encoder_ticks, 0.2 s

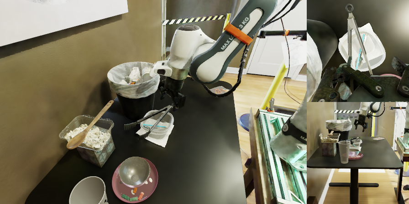R joints -2 6 3 -144 -6 161 -52, 516 13 195, 19 -2 -98, -84 52 -18, 88. Camera 345 556 642, 33 -73 -60, -92 -38 -4
2028,2111,2082,412,1976,3875,1455,88

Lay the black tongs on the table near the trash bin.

1997,2162,2098,443,2049,3915,1316,88
